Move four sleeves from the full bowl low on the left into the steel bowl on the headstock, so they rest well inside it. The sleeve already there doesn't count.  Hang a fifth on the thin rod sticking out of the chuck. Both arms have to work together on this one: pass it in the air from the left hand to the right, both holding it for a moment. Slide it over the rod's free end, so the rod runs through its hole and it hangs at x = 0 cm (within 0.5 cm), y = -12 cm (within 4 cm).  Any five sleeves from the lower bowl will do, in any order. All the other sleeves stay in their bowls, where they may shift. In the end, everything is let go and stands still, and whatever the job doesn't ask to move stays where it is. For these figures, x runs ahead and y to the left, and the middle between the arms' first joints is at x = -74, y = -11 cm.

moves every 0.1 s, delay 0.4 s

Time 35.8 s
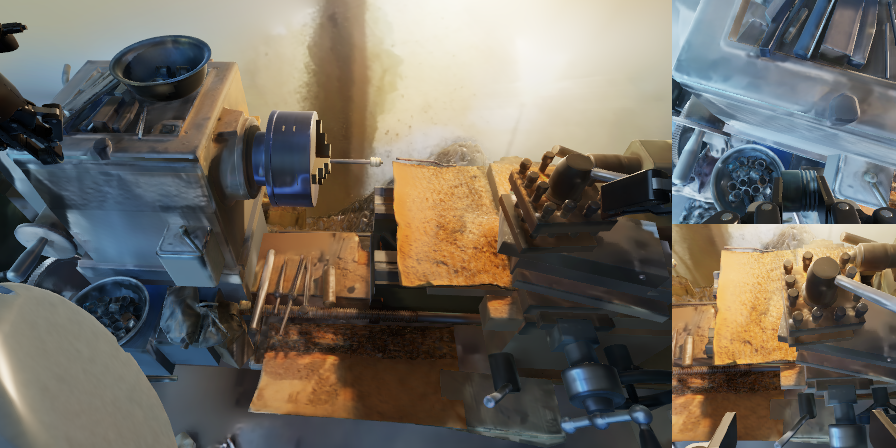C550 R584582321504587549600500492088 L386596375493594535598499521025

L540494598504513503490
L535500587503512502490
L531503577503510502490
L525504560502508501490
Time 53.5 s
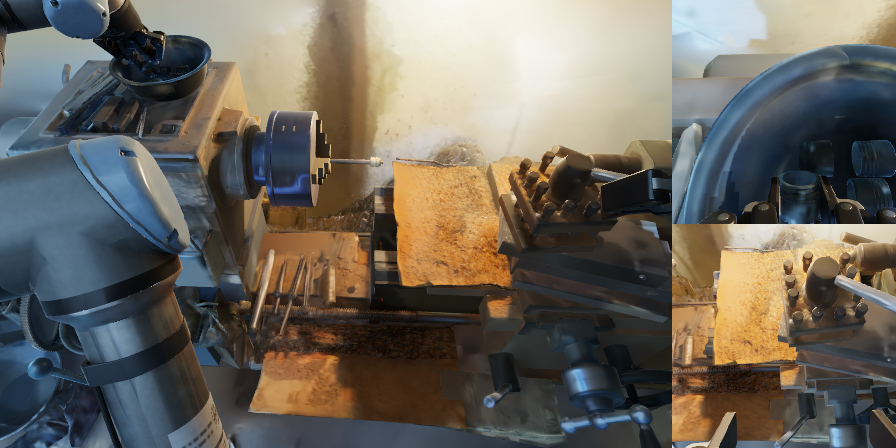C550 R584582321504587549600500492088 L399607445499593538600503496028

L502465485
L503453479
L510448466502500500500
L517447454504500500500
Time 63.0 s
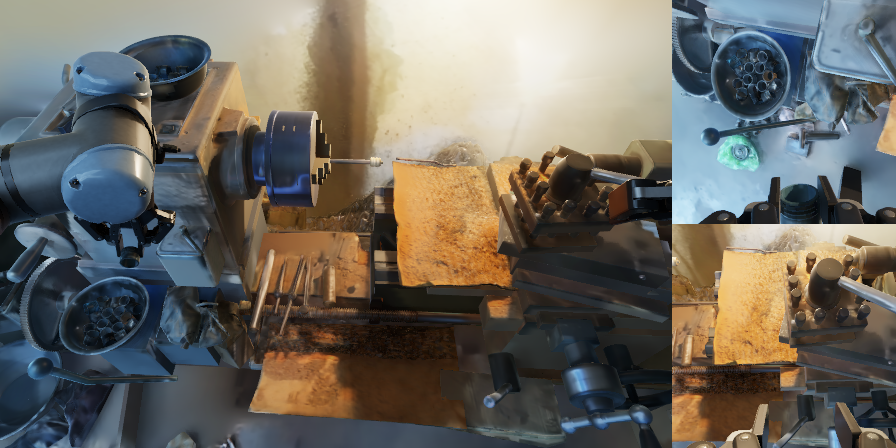C550 R581584321505586552600496497048 L420629344470595490592531524028

R408550521529453459500 L620497516498457501490
R408549528529453459500 L620500517498457500490
R411546531528454460500 L620502518498457500490
R432536525522465469500 L591502513499467500490
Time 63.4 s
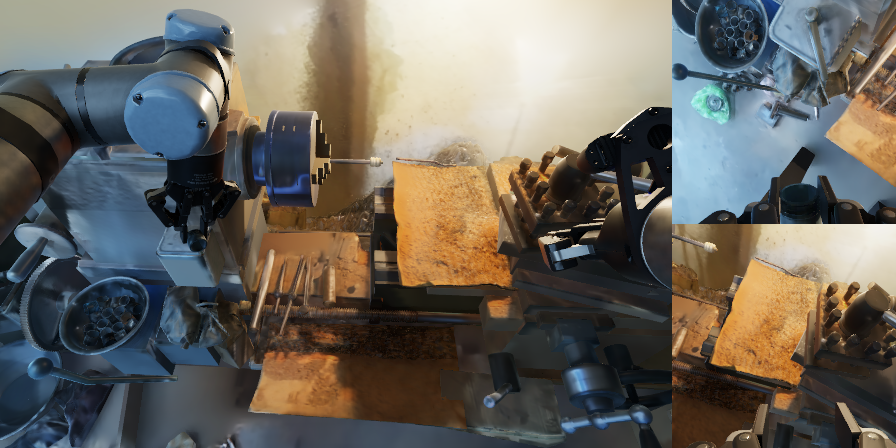C550 R564594322510573568591467523048 L448624347476595479577532555028

R441532525519469472500 L587502513499469500490
R458525520515477478500 L561502509499478500490
R458525523514477478500 L566502510499477500490
R465522521513480481500 L549502508499483500490
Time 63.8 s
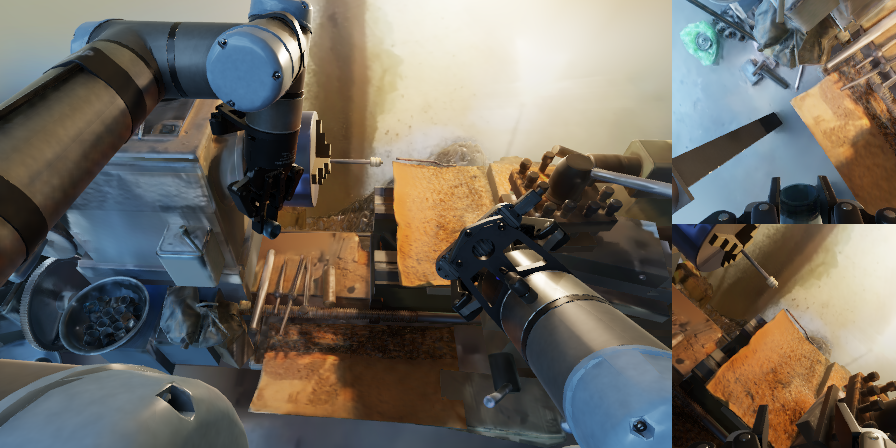C550 R542605329500553585561433542048 L476624352485595471554532578028

R463523525514478479500 L551502508499482500490
R461525528515476478500 L553502509499481500490
R464523526514478479500 L548502508499482500490
R468520524513480481500 L544501507499484500490
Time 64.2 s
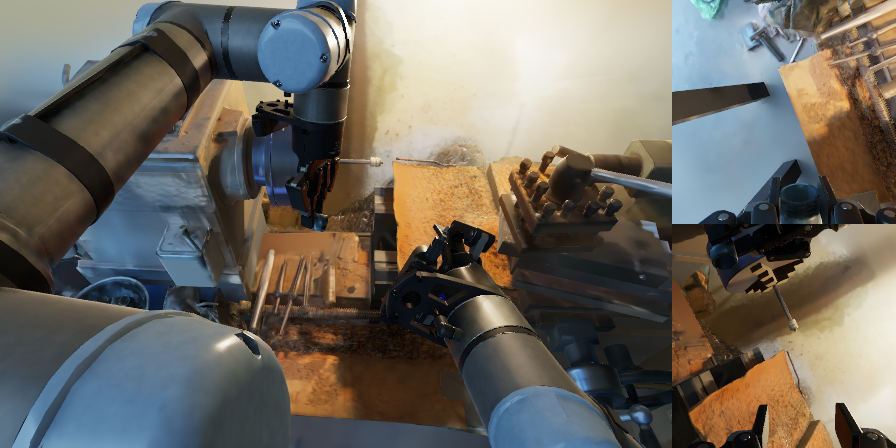C550 R529612335490541591536417542048 L493624355491594468536533587028

R478515518510486486500 L531501505500489500490
R486510511506491491500 L520501503500493500490
R493505506504495496500 L511501502500496500490
R496502503502497498500 L505500501
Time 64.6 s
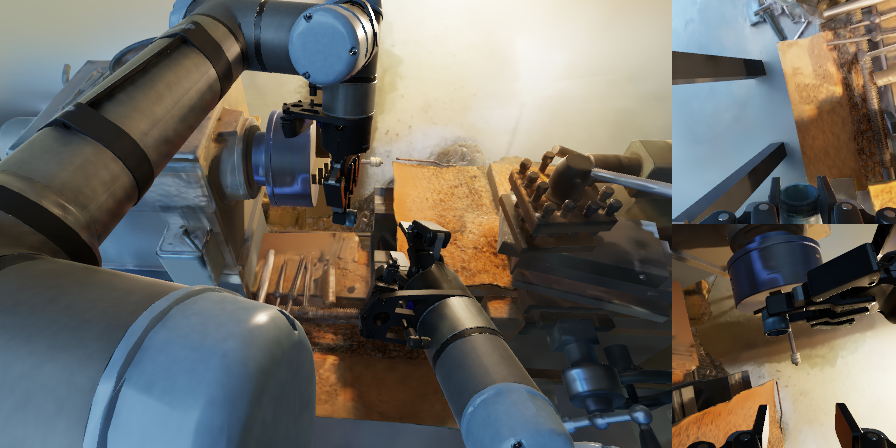C550 R521617341480534592514408537048 L505625357496594466523534591028

R498501502 L503500501
hold
hold
hold
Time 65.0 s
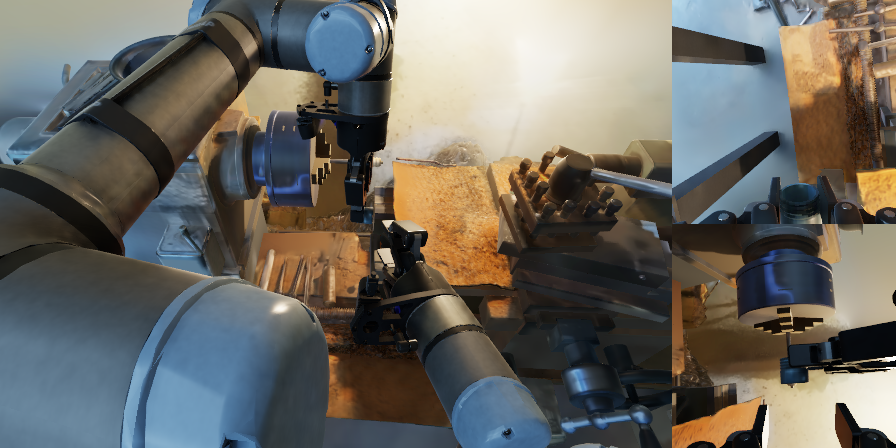C550 R518619343476531592507406534048 L508625357498594466519534592028

hold
hold
hold
R500503509499497500500
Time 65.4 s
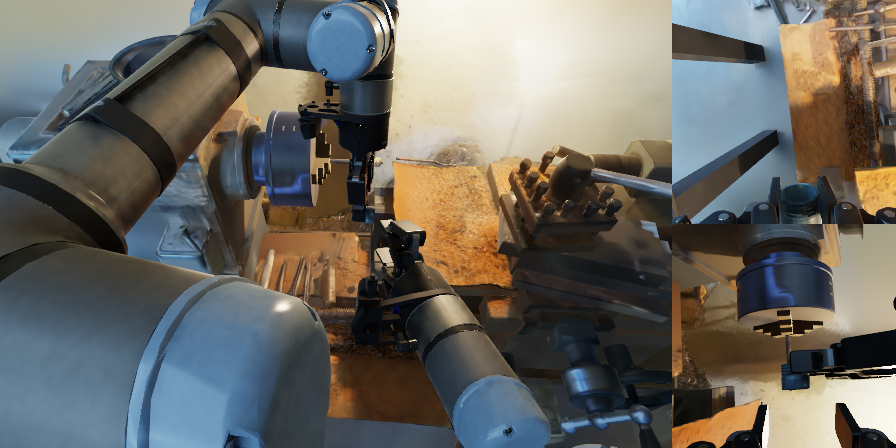C550 R518619343475531592506406533048 L509625357498594466518534592028

R500506518499494500500
R498510527500491500500
R497512534500490500500
R494513536500492500500
R493513536500494500500
